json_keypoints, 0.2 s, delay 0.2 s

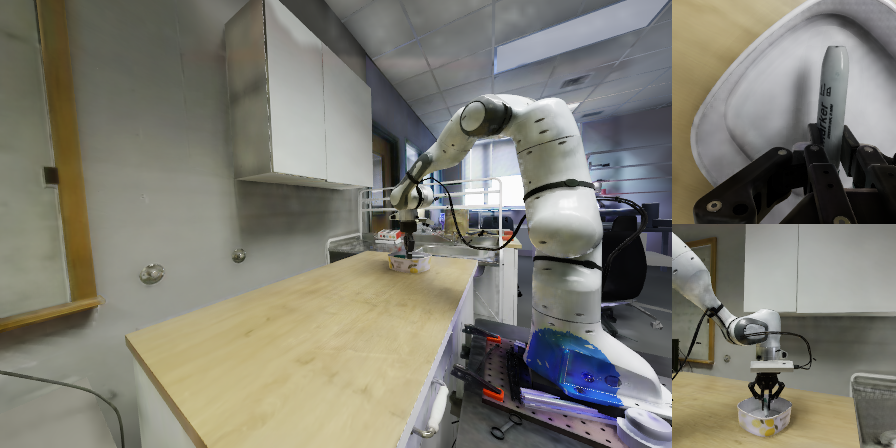R 460 -318 59, -1 0 -100, -48 88 0, 18. Camera 124 713 286, 59 -81 -6, -81 -59 -4
{"arm": {"points": [461.4, -318.0, 178.6, 469.5, -334.6, 58.5, 451.3, -301.3, 58.7]}}

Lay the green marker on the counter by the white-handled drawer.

{"arm": {"points": [459.0, -315.7, 142.4, 463.8, -324.5, 22.4, 454.1, -307.0, 22.4]}}
